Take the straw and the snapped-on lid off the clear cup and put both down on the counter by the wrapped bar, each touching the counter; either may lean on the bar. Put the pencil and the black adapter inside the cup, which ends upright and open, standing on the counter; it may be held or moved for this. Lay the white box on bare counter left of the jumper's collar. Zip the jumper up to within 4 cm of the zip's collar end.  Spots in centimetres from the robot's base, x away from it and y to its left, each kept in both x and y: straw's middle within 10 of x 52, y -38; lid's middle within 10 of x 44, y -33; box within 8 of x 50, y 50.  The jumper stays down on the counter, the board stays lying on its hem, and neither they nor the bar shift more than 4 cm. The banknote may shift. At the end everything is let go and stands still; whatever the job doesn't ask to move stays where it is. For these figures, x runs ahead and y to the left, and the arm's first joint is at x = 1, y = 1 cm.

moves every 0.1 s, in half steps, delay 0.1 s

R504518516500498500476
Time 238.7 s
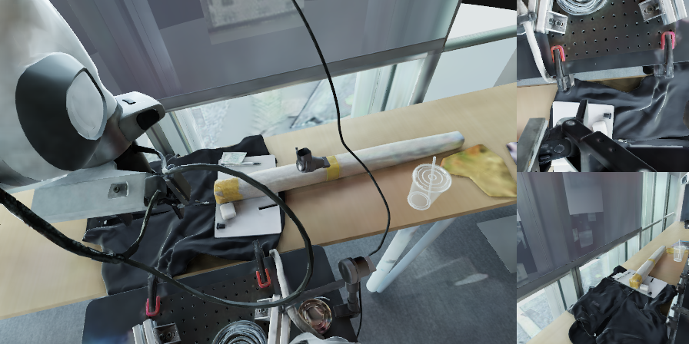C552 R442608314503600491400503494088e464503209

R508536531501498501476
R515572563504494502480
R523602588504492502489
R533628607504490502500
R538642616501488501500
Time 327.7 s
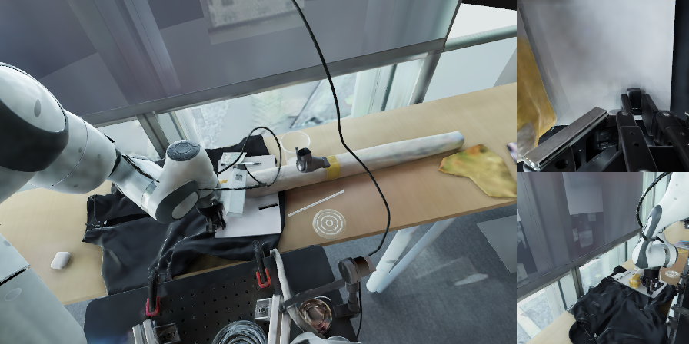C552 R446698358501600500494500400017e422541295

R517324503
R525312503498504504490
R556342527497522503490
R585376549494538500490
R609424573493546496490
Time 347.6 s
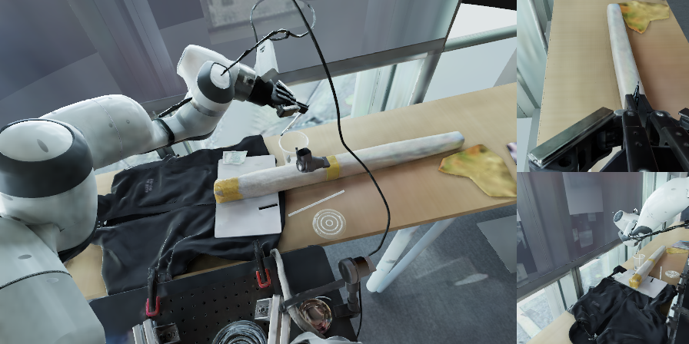C552 R517644416583555504507496400008e421574306

R518510505511498473492
R501518507510500485492e503522500
R493516510510500490492e506506503
R488520508511502495492
R488524508511502497492
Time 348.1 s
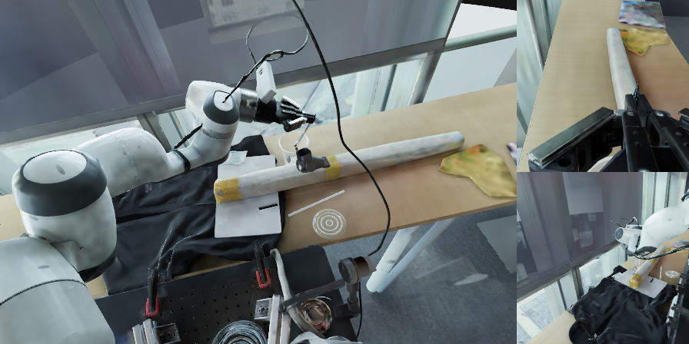C552 R520654415591542506509495401008e420588305

R490526507511502497492
R490528507510502499492e515494510
R490530507509502497492e518492510
R490530507510502499492
R490528510510504499492
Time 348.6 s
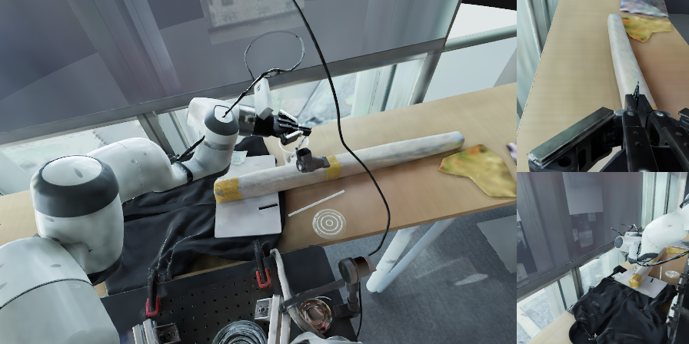C552 R517667414591542507509495401008e422592306

R493516510510504499492
R494508511510504496492e520486512
R497492508510504496492e514480512
R500478508509504497492
R501466507508506500492
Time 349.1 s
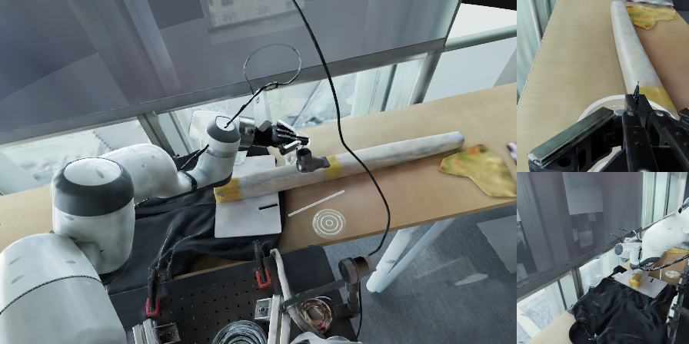C552 R516675414591541508510496401008e424594307

R498462507508506500492
R500462506508506500517
R498462504507506499517
R499466501506506500516
R499474499504506502507
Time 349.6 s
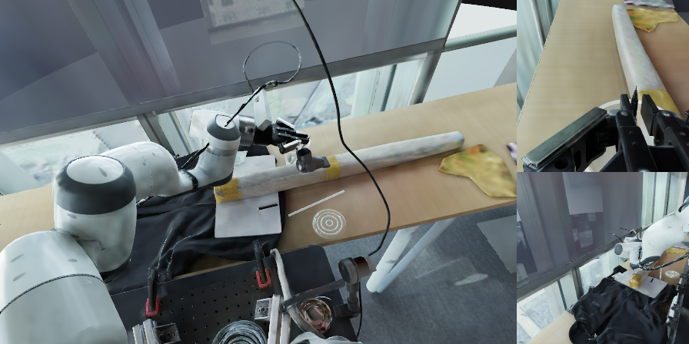C552 R516673415591540508510498400021e425593307

R497488497
R499498493
R499504493
R502506493
R503504494
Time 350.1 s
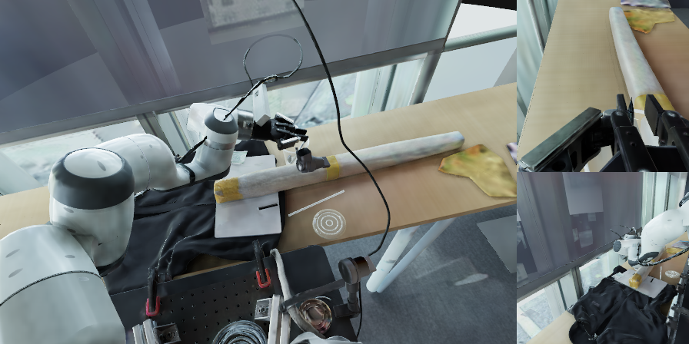C552 R516670415591541507507500400025e425590308

R503502497
hold
hold
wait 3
R482482501
R465466498
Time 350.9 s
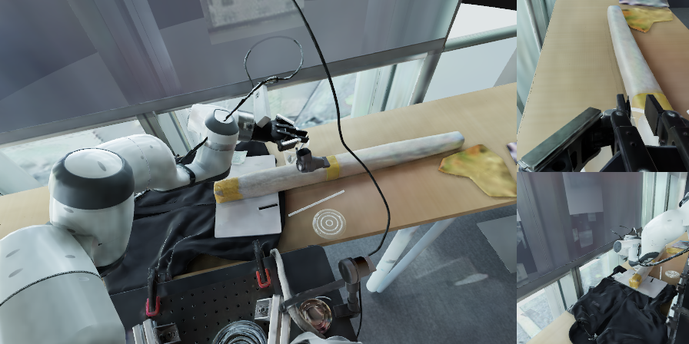C552 R516671415591541506507500400025e424590308

R448436497
R438412493
R439396489e452416476
R447390485e457408478
R462410484497504506500
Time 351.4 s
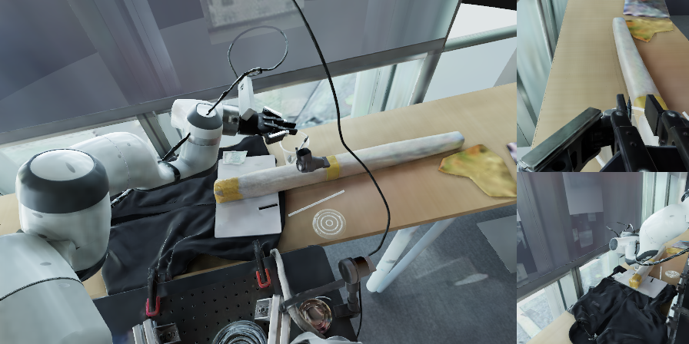C552 R506660416592538509509501400025e418586305

R476432484497504506500
R489460486496502504500
R499478487494500503500
R502488490494500503500
R502492493494500503500
